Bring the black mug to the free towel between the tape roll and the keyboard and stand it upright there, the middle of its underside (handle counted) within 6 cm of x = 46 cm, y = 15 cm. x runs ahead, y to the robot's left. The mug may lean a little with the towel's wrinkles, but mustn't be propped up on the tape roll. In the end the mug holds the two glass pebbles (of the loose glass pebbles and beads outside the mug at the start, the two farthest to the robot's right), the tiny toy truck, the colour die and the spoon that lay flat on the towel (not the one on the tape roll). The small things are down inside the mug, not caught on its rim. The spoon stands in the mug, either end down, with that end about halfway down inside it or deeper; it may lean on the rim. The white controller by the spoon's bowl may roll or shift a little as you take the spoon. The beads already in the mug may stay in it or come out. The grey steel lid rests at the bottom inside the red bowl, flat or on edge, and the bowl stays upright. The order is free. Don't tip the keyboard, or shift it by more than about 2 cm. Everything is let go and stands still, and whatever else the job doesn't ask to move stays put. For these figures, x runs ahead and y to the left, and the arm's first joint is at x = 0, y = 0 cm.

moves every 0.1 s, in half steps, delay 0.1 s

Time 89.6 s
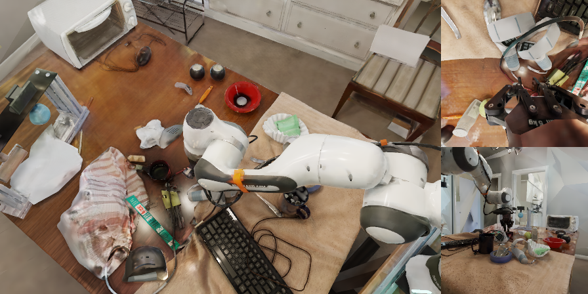C563 R478749358494600502439498421034e589654308

R504510500504500494500
R504510500504500494500
R504508500
hold
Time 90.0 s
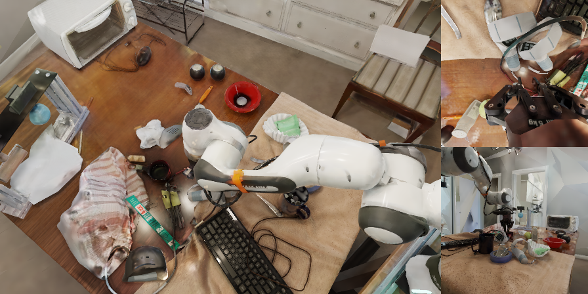C563 R479750358495600502439499421034e588656308

hold
hold
hold
hold
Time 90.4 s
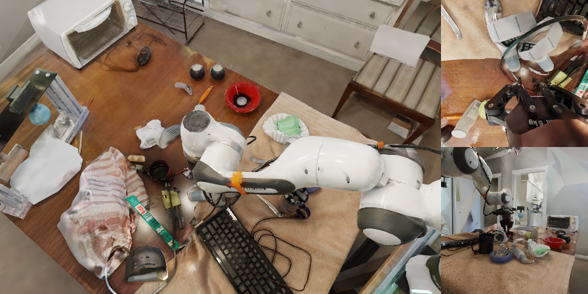C563 R478750358496600503439500421034e588656308

hold
hold
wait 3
R501524502499494498490
R500542500497490499490
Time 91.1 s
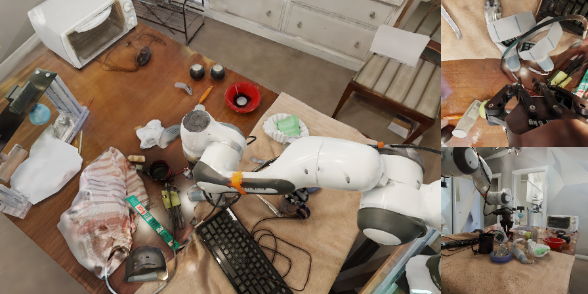C563 R479751358496600503439500421033e588657308

R497556499497488499492
R494556501498490501500
R490550503499492503500
R487538506500492504500
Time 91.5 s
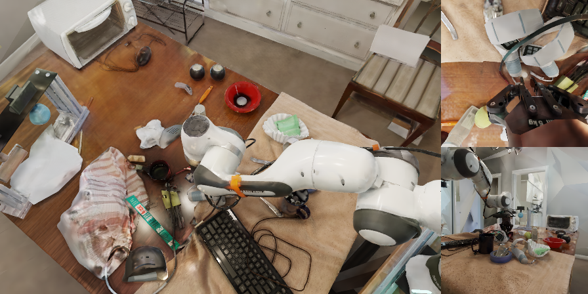C563 R480758357499600502441501419024e587660308

R486526507500494504500
R485520505501494506500
R488520503501494506500
R490520503501496506500
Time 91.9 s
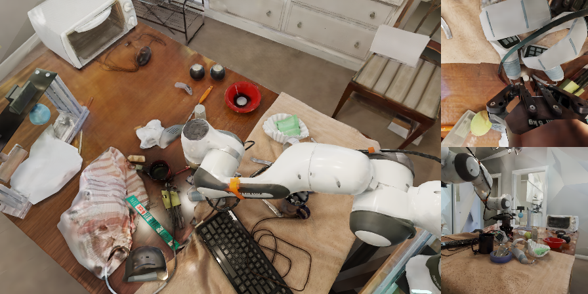C563 R480761357500600502442502419024e587663308

R490518503501496506500
R492518502501496506500
R494520501501496506500
R494516501501496506500
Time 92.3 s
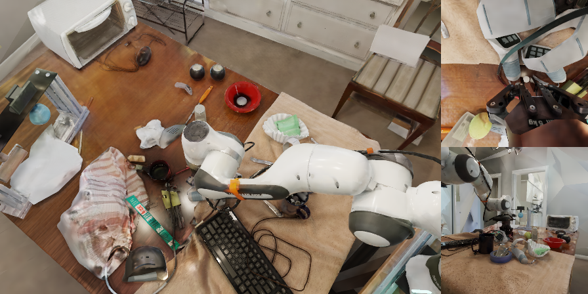C563 R480763357500600502442502419024e586664308

R494512501501496506500
R494508501501496506500
R493506499498496505500
R493506499498496505500
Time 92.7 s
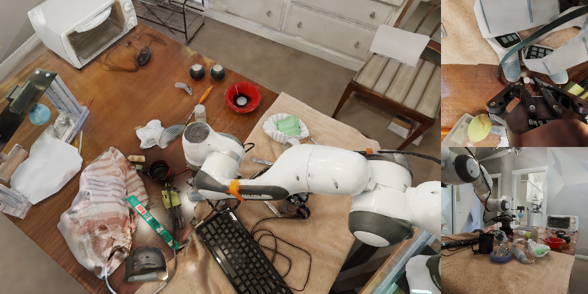C563 R480765357499600503442502419024e586664308

R493506499498496505500
R493506499498496505500
R496504500
hold
hold
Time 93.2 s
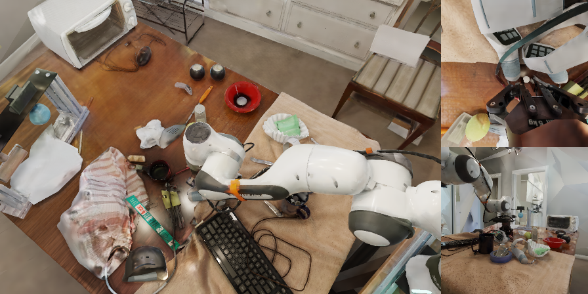C563 R479765357497600503443500418024e587664308

hold
hold
hold
hold
R502500499500500500476
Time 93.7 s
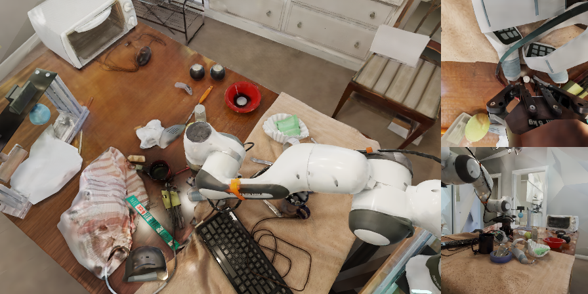C563 R479765357497600502443500418024e587664309

R502500499500500500476
R504500498500500500479
R504500498500500500484
R500468500500500500484
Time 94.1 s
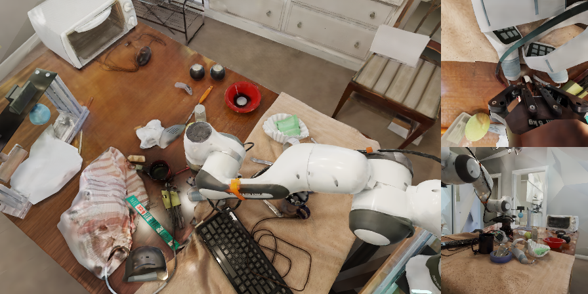C563 R479765358496600502443500418016e587664309

R498436501499500498484
R498390501
R504352498
R518332491
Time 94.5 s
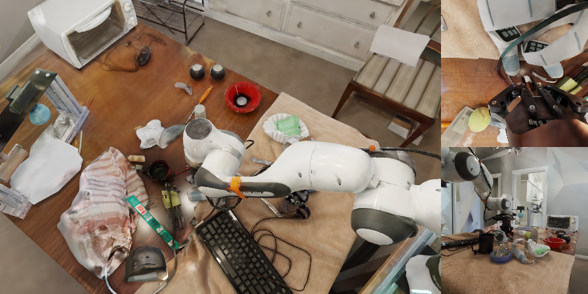C563 R478758358495600503443499418016e587661308

R532326487
R562364477497504495490
R587402469497504493490
R606434462496506491490
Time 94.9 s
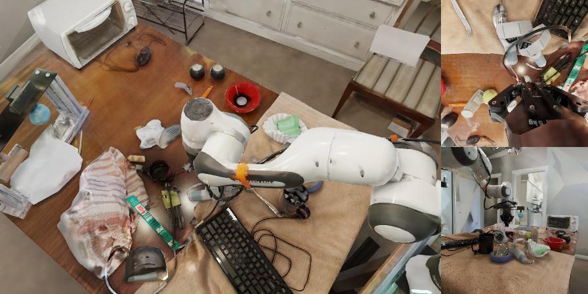C563 R480736358494600503443499418016e591647307

R612460462497508495490
R615476463498510496490
R617484462499512498490
R593484471499510498490
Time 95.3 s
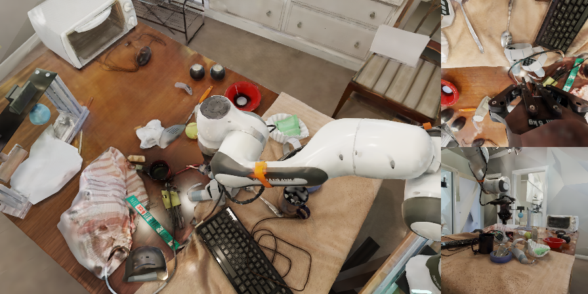C563 R493732354497600502442500418016e599631304

R591482472499510498490
R589480473500510500490
R596480474500512500490
R575478480501510502490
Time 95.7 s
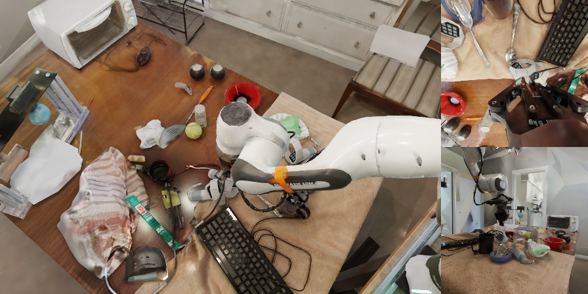C563 R506733349499600501440500420016e607621301

R577478481501510502490
R579478480501512502490
R588478480501512502490
R568478485501512502490
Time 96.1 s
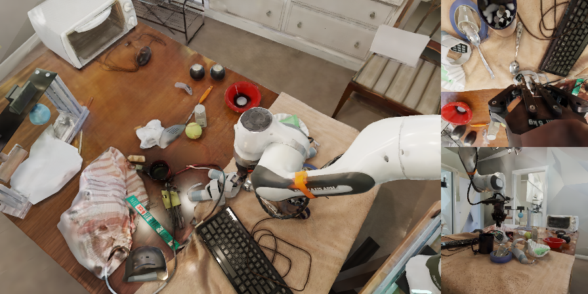C563 R518733345500600500438500421016e614613299

R571476486501512502490
R575476484502512504490
R583478483502512504490
R565478487502512504490
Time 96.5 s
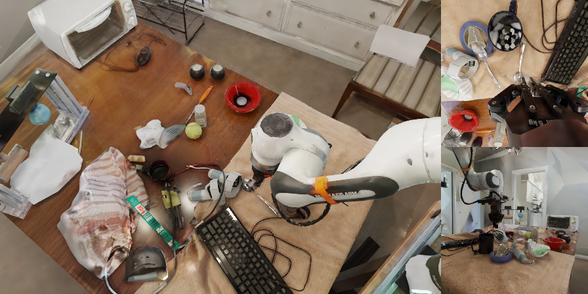C563 R530734342501600500436501423016e622608296

R566476486502512504490
R569476487502512504490
R574476487501512502490
R560476491502510504490
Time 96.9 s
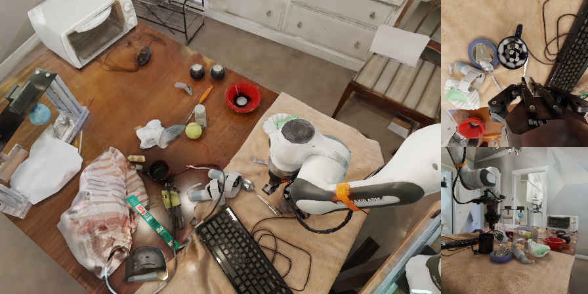C563 R542734338501600500434501425016e629603292

R550474494502510504490
R540474496502510504490
R535476499502510504490
R528476502502510504490
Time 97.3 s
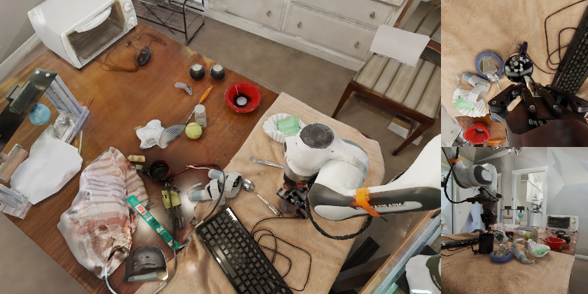C563 R552734335502600499433501426016e636600289

R520478506502510504490
R512476507502508504490
R507478510502508504490
R505478511503508505490
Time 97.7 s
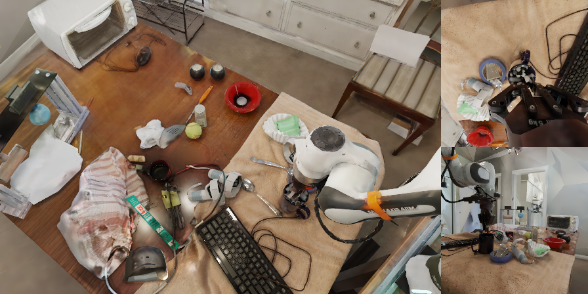C563 R557734333502600499432501427016e640599288

R503478512503508505490
R503478512502508504490
R498476514502508504490
R492476515502508504490
